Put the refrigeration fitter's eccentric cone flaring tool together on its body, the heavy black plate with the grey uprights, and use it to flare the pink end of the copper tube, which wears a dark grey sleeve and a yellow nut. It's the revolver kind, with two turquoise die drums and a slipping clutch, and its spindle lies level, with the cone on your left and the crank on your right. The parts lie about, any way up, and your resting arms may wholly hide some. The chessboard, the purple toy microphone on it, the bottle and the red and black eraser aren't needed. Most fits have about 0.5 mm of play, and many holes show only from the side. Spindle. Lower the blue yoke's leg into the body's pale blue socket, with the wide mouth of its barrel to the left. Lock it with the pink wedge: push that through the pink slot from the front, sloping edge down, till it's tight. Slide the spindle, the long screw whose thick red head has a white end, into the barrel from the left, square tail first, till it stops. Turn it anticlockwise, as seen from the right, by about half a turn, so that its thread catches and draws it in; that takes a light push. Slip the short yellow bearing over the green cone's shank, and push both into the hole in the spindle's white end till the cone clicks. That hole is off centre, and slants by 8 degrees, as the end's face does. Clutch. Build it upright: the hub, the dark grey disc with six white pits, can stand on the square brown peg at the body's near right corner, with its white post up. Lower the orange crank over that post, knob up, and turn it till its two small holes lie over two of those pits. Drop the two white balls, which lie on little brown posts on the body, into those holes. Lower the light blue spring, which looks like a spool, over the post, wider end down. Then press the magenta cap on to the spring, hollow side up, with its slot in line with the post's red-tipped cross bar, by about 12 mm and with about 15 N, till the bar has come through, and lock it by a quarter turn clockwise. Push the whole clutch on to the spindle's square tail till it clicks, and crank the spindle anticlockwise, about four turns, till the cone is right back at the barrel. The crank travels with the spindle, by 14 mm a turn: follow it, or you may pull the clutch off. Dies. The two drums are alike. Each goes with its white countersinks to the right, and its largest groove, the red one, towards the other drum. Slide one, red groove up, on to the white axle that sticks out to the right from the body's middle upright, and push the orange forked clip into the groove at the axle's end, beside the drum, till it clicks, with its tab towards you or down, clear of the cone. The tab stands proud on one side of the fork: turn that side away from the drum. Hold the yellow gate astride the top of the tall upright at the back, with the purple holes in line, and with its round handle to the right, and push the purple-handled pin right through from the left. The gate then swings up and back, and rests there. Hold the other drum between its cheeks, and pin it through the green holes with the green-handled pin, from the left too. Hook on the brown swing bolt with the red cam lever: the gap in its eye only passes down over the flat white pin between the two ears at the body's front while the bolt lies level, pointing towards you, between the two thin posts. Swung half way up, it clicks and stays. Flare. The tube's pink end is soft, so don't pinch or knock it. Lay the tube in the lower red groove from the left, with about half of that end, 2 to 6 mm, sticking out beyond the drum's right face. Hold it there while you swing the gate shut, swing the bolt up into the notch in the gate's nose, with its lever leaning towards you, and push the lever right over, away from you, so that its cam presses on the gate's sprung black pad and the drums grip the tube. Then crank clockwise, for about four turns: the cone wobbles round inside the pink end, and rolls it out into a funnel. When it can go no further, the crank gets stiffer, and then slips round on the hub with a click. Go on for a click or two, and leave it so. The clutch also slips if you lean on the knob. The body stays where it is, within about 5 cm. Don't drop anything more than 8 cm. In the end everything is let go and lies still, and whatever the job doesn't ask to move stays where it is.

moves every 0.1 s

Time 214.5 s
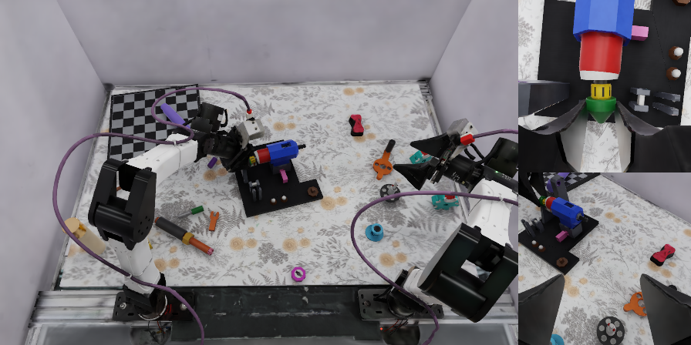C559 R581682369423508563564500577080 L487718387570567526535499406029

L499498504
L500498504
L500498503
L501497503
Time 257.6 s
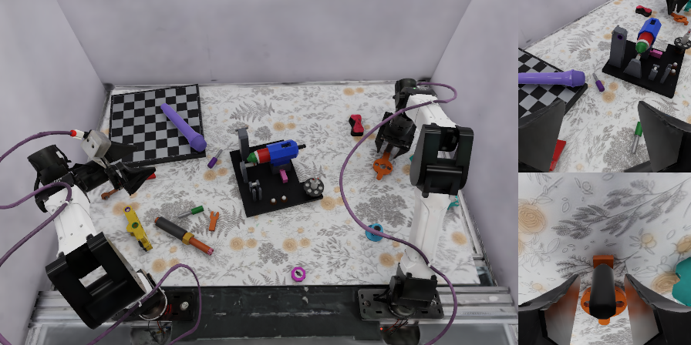C559 R593738407507598519591501459047 L425682369575509566566499425080

R500505499
R500502499
hold
hold
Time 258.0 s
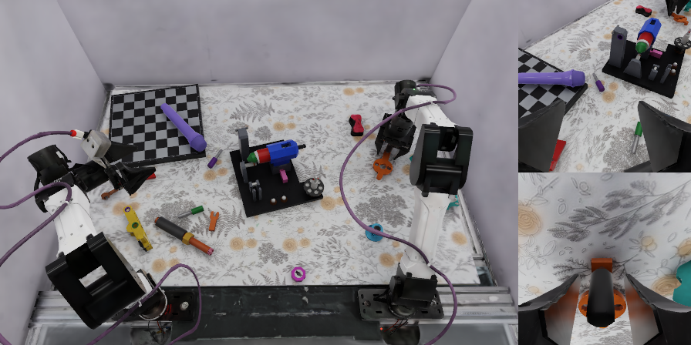C559 R594739407507598518591500459047 L425682369575509566566499425080

hold
R500499500500500500462
R500499500500500500462
R500499500500500500473
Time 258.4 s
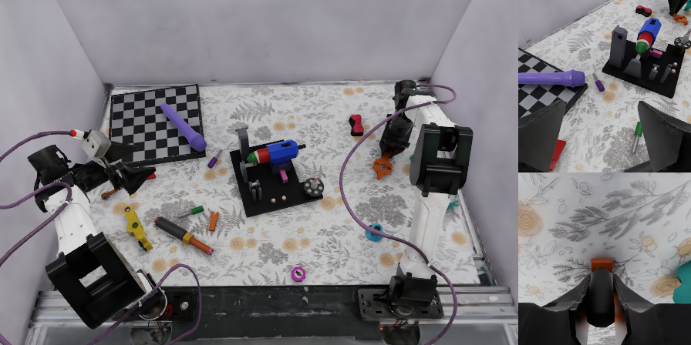C559 R594739407507598518591500460019 L425682369575509566566499425080

R500499500500500500490
R500499500500500500490
R500499500500500500490
R500491500
R500483500
R500470500
R500457501
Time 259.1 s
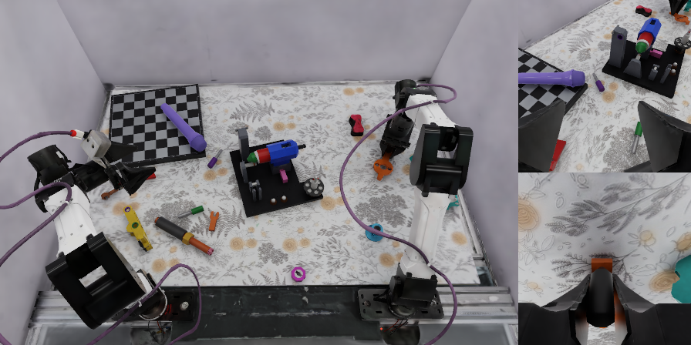C559 R593737406507598516591500460019 L425682369575509566566499425080

R500451503
R500451501
R499463498
R499472497
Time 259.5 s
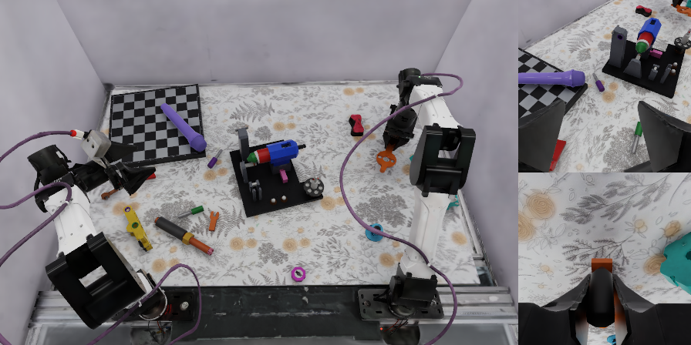C559 R594729407507598516591500459019 L425682369575509566566499425080

R499478497
R500479500
R500479502504500499490
R500480503505500499490
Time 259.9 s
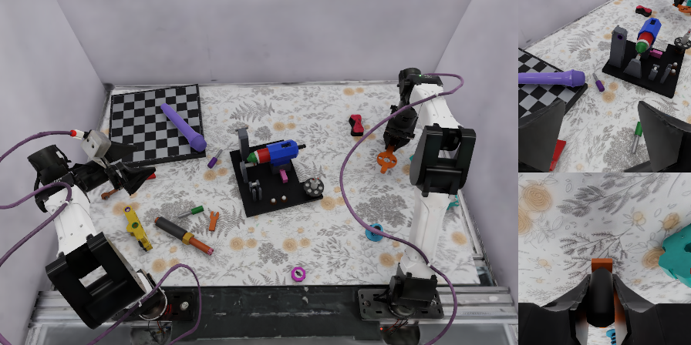C559 R593728406507599514591499459019 L425682369575509566566499425080

R500483504505500499490
R500487503504500499490
R500494502
hold
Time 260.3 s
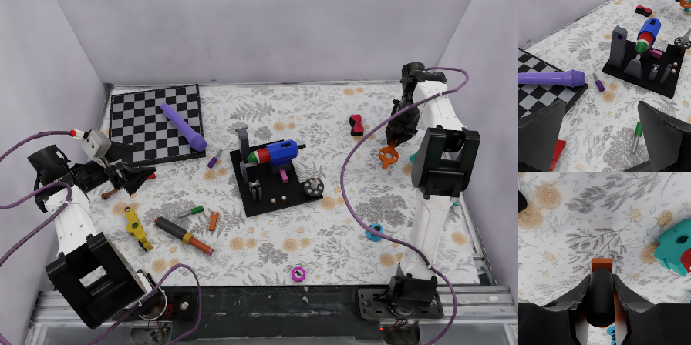C559 R593723406508598519591501460019 L425682369575509566566499425080

R500504501
R500504501
R500504501
R500504501
R500504501
R500504501
R500504501
R500503501
R500503501
R492496498
R484488496500499500490
R471476490500498501490
R458463484500497501490
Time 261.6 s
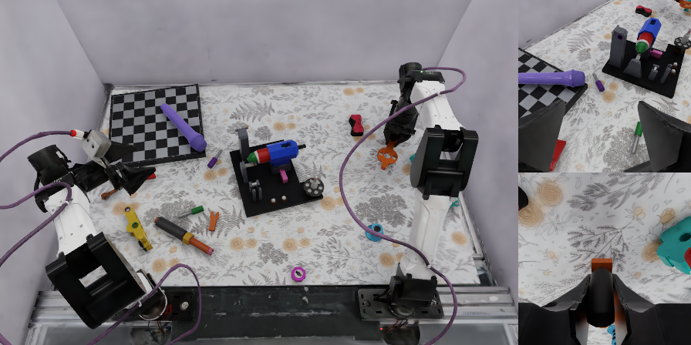C559 R591722406508598517592499461019 L425682369575509566566499425080

R445452478501497501490
R440444474503497501490
R439446471503498501490
R440454469502499500490
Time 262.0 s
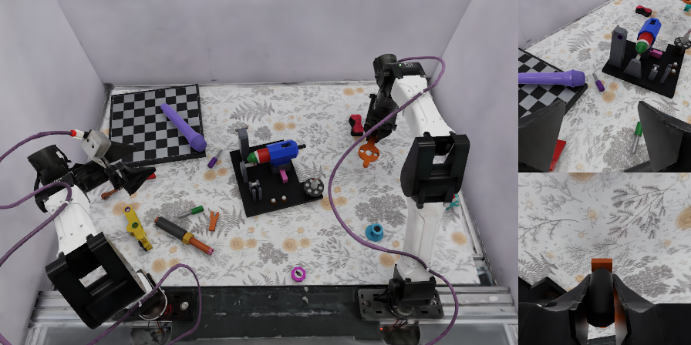C559 R572709401506598521595501468019 L425682369575509566566499425080

R440467467501500500490
R439477466500500500490
R438486465500500500490
R439494464499500500490
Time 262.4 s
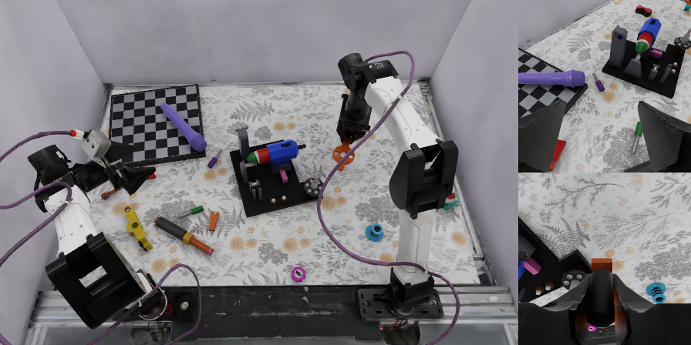C559 R551702394505597525596502473019 L425682369575509566566499425080

R447505466498501500490
R454512470498502499490
R472518478499503499490
R484519487501504499490
